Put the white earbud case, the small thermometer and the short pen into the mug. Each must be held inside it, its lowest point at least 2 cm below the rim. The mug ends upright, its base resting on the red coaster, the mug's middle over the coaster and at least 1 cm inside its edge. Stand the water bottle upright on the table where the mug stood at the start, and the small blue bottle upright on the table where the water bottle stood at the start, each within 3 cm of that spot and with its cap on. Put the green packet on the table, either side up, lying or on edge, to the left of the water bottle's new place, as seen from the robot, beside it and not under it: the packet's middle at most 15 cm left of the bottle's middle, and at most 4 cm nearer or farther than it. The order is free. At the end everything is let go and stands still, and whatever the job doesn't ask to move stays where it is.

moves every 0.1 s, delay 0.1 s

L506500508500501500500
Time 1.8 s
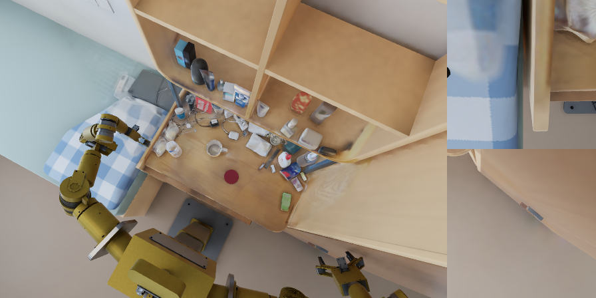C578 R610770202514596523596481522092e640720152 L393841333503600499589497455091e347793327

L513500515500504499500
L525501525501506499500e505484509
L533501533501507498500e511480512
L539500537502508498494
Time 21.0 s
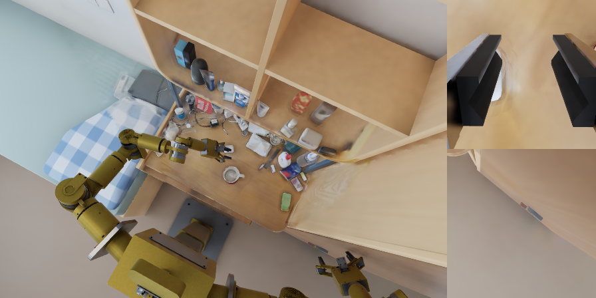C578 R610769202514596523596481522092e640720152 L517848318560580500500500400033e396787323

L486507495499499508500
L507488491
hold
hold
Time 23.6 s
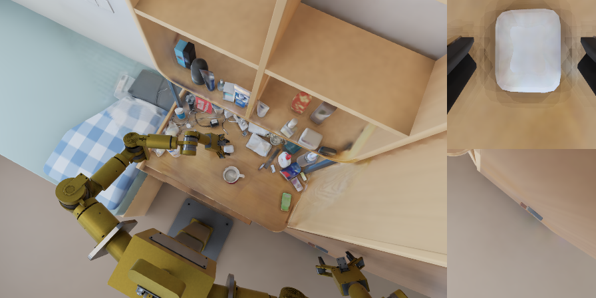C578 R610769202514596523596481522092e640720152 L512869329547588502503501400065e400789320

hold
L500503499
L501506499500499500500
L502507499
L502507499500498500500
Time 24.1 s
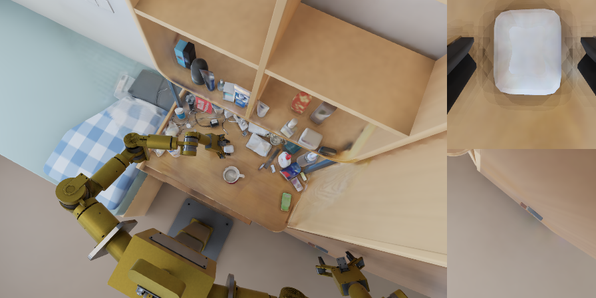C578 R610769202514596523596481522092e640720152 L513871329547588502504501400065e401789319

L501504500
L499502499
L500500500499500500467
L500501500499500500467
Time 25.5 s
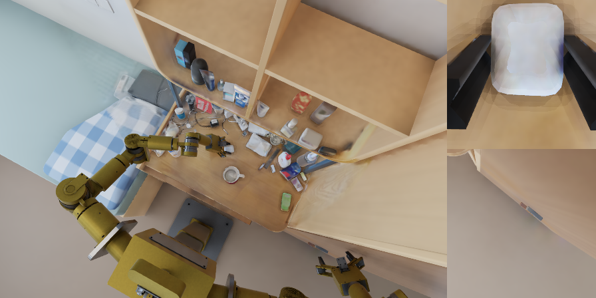C578 R610769202514596523596481522092e640720152 L512870329546589502505500400044e402787320

L502462492500501501490
L502451485500502503490
L506449470501503505490
L507453457501504507490
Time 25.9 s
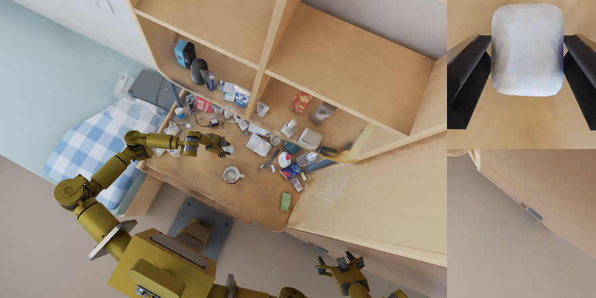C578 R610769202514596523596481522092e640720152 L512853320540592501503500400044e409778318

L508461446501506509490
L508467442501507510490
L509480441501507510490
L509489443501506510490
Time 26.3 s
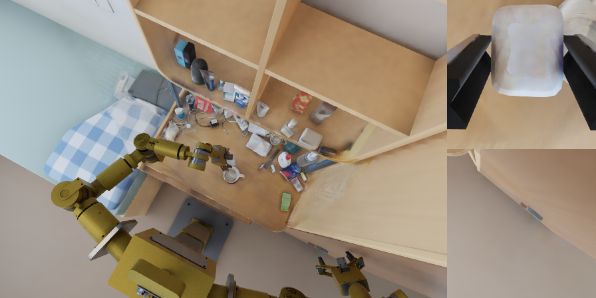C578 R610769202514596523596481522092e640720152 L514842300528596499496500400044e422768311

L505504461501504507490
L504513480501502502490
L500512493
L499505498e501497500
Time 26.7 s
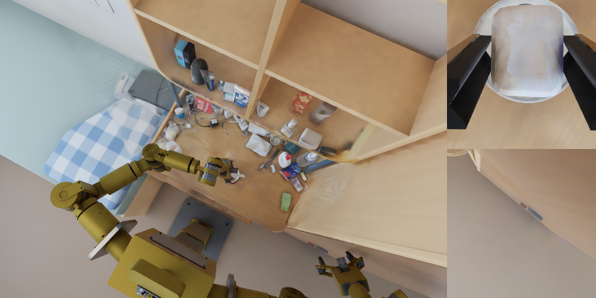C578 R610769202514596523596481522092e640720152 L515846289521598499492500400044e430765302

Le501495500
L500499503
hold
hold
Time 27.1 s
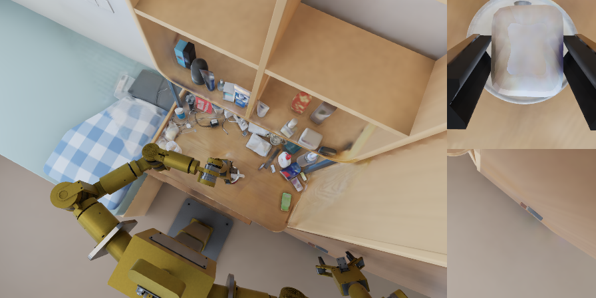C578 R610769202514596523596481522092e640720152 L516846289521598499492500400044e430765302

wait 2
L501503501
L501507502
L500509501
L499509500
L500506500e500497500
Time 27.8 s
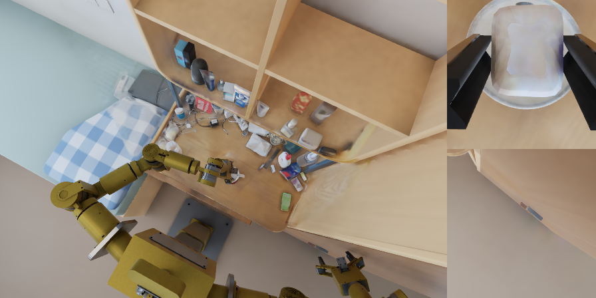C578 R610769202514596523596481522092e640720152 L516848289522598499492500400044e430765302

L500502500e501495500
L500499503
hold
hold
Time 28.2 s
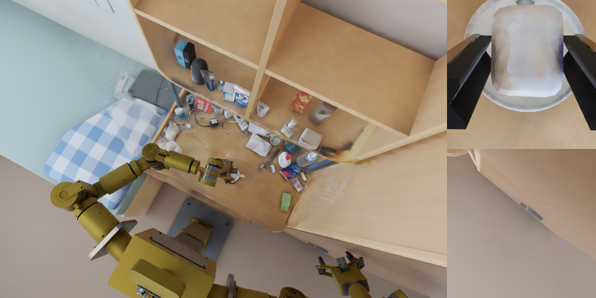C578 R610769202514596523596481522092e640720152 L516849290521598499492500400044e430765302

hold
L499502501
L499503502
L499505501
L499505500
L499505500
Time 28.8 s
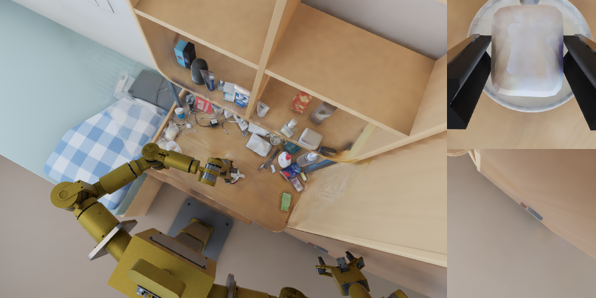C578 R610769202514596523596481522092e640720152 L516851290521598499492500400044e429765302

L500505500e501495500
L500506500e501495500
L500505503
L500506501
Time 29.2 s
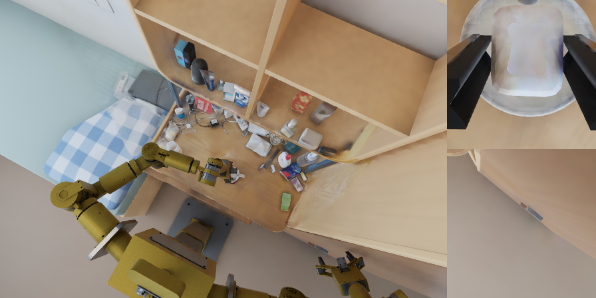C578 R610769202514596523596481522092e640720152 L516853290522598499492500400044e429765303

L500507500
L500507500
L499507500
L499505500500500501514
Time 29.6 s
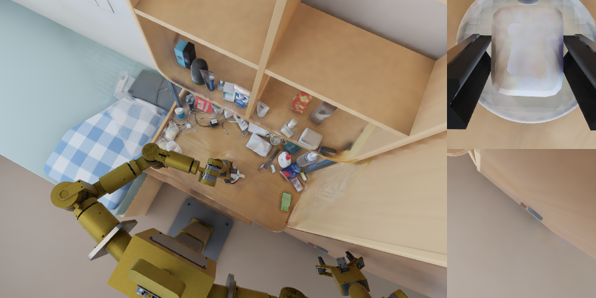C578 R610769202514596523596481522092e640720152 L516855290522598499492500400044e429766302

L499502500500500501506e501496500
Le500495501
hold
hold
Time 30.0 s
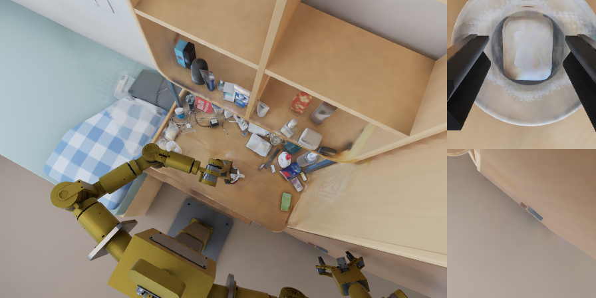C578 R610769202514596523596481522092e640719152 L515856290521598499492500400048e429766302

hold
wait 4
R481499505499501501495 L500495500
R461499510498502501495 L500490500
R457500511496504499492 L501487500
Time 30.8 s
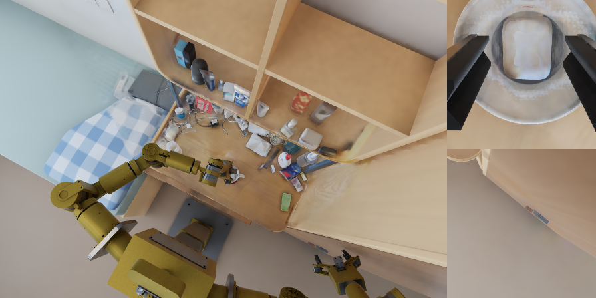C578 R602769205511597523596484521088e636712152 L515855290520598499492500400048e429764303

R458501512496505499496 L501486500
R459504513496506498494 L495484505500500499500
R460506515497508497500 L488481511500501498500
R463509518498508496493 L472486526500501496509
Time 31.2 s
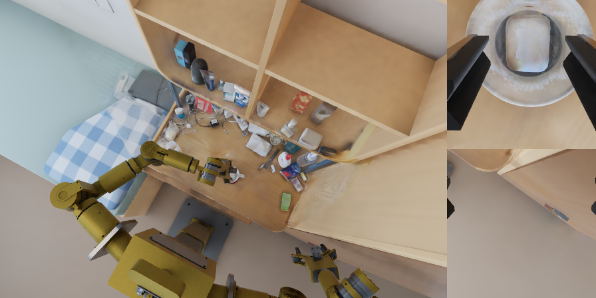C578 R581770212514597518598484510080e620691158 L512847293523597499491501400049e422763311

R464512520499507495495 L458491538499501495509
R467516523500507495493 L450495545499500495512
R470518526502507495500 L449496545499500495508
R473521528503507496494 L451496543499500495510
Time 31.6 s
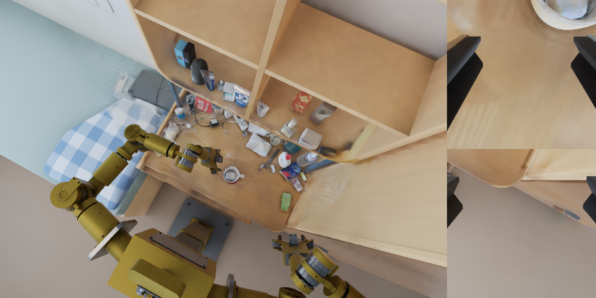C578 R566777223521596519598479499072e602678168 L493844308530595497489500401062e402766326

R475523530504506496500 L454496541499500496507
R477525531505506498494 L465498531500500497507
R479527532505506499500 L476499521500499498500
R481529534506507500500 L488500510
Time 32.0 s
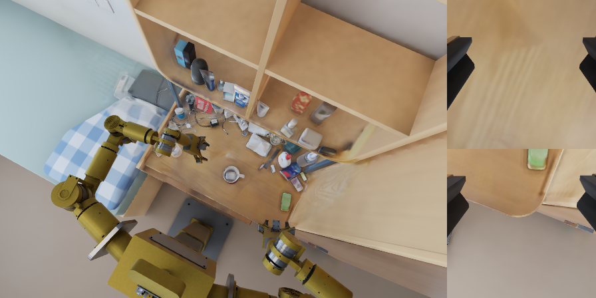C578 R557786235524594524597478489067e587674178 L480843319533594497489501401068e386769334

R482531534506507501500 L496500504
R485532534506506502500
R486534534506505503500
R488535534505504504500
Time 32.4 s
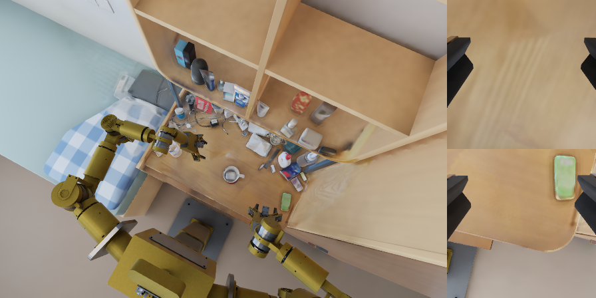C578 R549798251522592532596485477066e576675189 L479843320534594497489501401068e383769334

R490536534504503504500
R491537533504499504500
R493538533504496503500
R495539531503492500500
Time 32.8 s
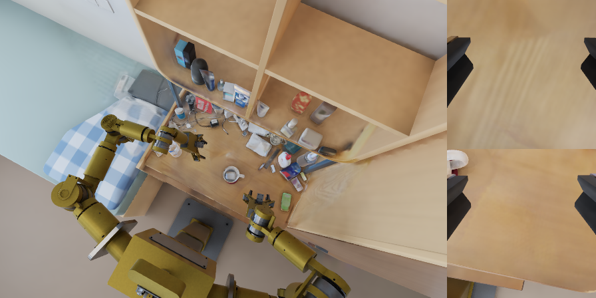C578 R545812266516591539597493477066e570681202 L479843320534594497489501401068e383769334

R496540530503488498500
R497540528503482495500e502529536
R499540526502478492500e507533536
R497541523501474491500
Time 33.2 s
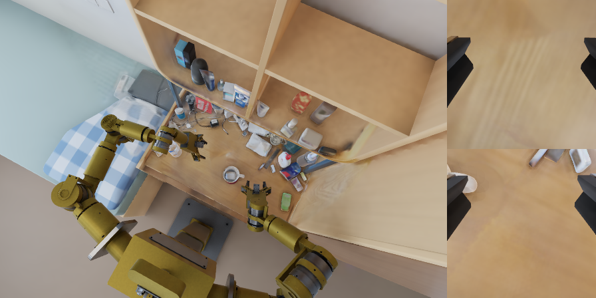C578 R543828279511587548599486502066e568690214 L479843320534594497489501401068e383769334

R500539521501470488500
R503538517501467485500
R505537514501466483500e515536525
R507534509500465482500e522534521
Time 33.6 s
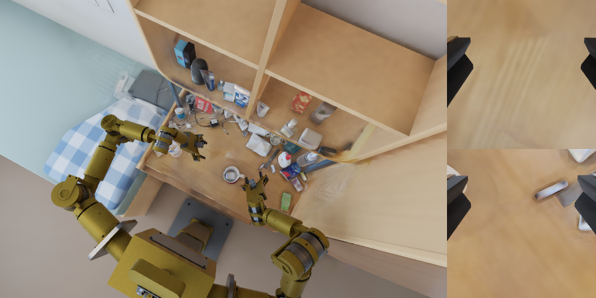C578 R544842289505584554580464548066e569702224 L479843320534594497489501401068e383769334

R507533504498466483500
R512528500497466482500
R515525497497466482500e509513505
R518520493497466483500e513508502
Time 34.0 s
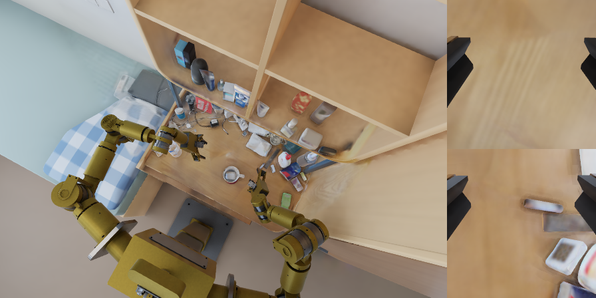C578 R548853290499585553532450581066e572709228 L479843320534594497489501401068e383769334

R518518488495467484500
R522513484494466485500
R524509482494464487500e493490494
R529505479493466489500e490490494
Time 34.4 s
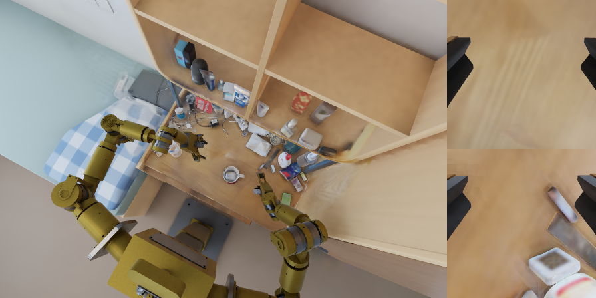C578 R555861282491590542475457587066e571709228 L479843320534594497489501401068e383769334

R529503476492468491500
R531500473490468491500
R532498470488469492500
R534496469486470492500
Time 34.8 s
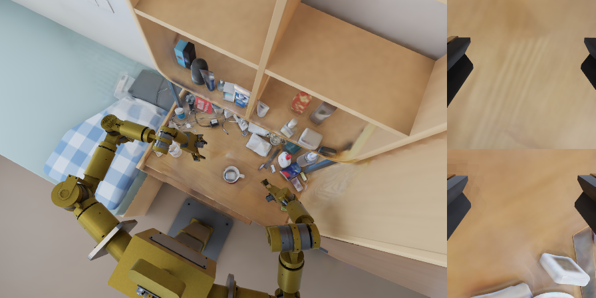C578 R566860270485596522432474569066e565707227 L479843320534594497489501401068e383769334

R534495467485471492500
R534494466483473492500
R534494464481475492500
R535493464479476491500e500516509
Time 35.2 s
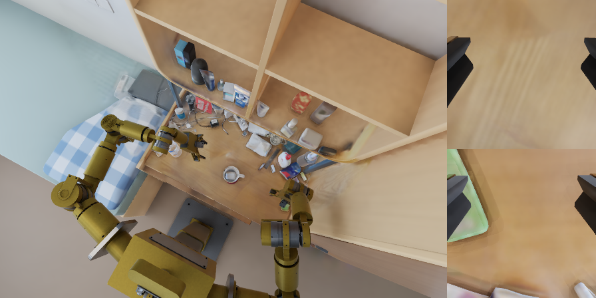C578 R583857253496599487406501535066e561711229 L479843320534594497489501401068e383769334

R534492463478478490500e503519510
R518496481488488495500
R503501496497498499500
hold
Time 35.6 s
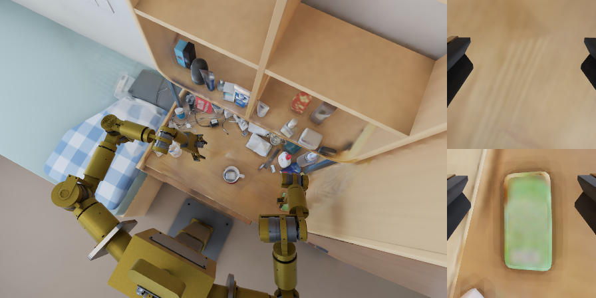C578 R590855245506596472403511520066e561715231 L479843320534594497489501401068e383769334

hold
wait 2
R501507503502499500500
R502514506503498499500
R502521507504498499500
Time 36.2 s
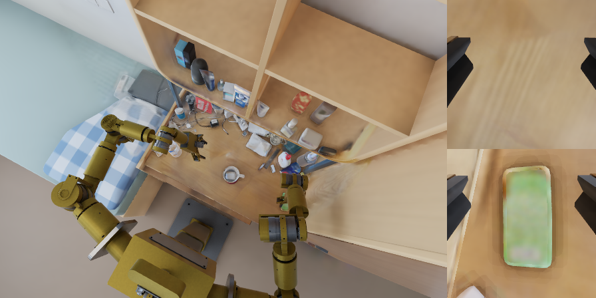C578 R590858247506597475403511519066e562716231 L479843320534594497489501401068e383769334

R503525508505497499500e511506503
R503522506503498499500e516507503
R499519505502499501500
R500515504
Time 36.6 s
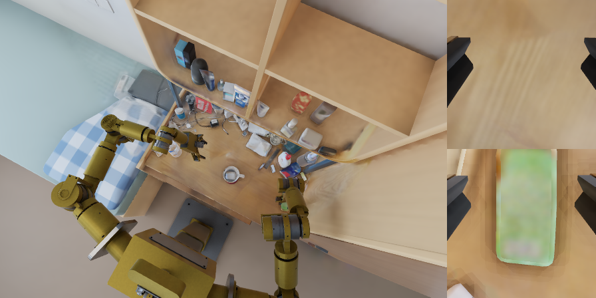C578 R591867250508598480402511517066e564719233 L479843320534594497489501401068e383769334

R501512503
R501510503
R501508502e514505501
R501504501e514502500
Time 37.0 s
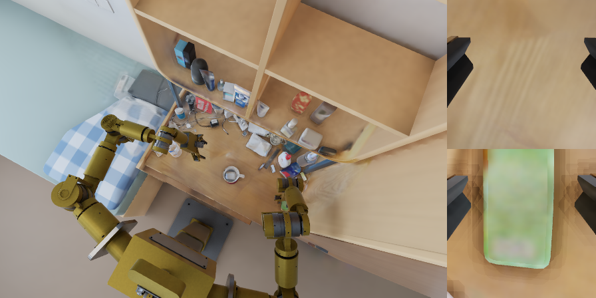C578 R592871252508598480402512517066e566722234 L479843320534594497489501401068e383769334

R498502500
R499500500500500500469
R500500500500500500469
R500500500500500500480
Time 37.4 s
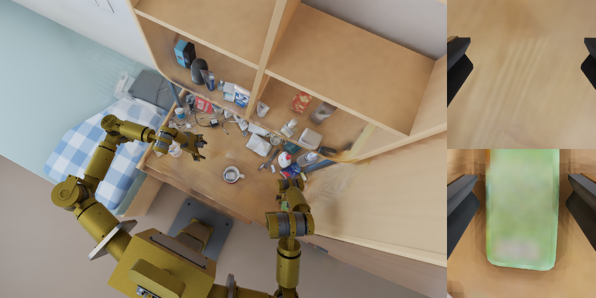C578 R592871252508598481402511517040e569723234 L479843320534594497489501401068e383769334

hold
hold
hold
R500500500500500500506
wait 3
R500490500
R500479500
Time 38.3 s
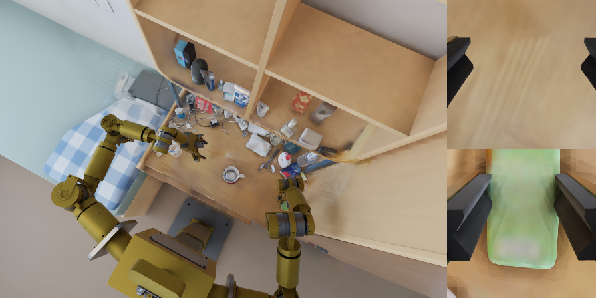C578 R591869251508598480402511517039e567720233 L479843320534594497489501401068e383769334

R488471503500501500500
R476467507500502500500
R457482511501504500500e484486495
R444497513501506499500e479498501
